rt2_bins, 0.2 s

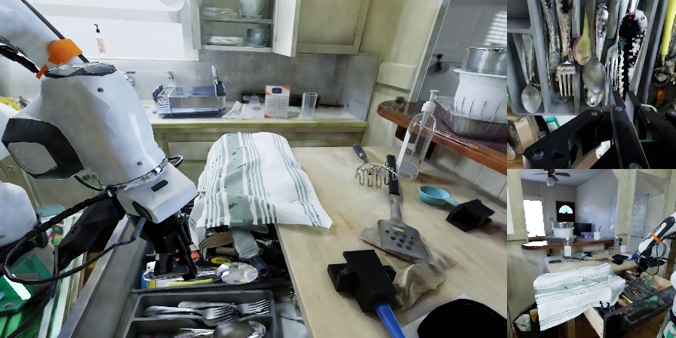R 319 -260 6, 25 -6 -97, 37 93 3, 10. Camera 271 -583 370, 41 79 -45, 89 -44 4

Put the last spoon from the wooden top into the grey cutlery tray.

0 124 128 89 129 127 128 255
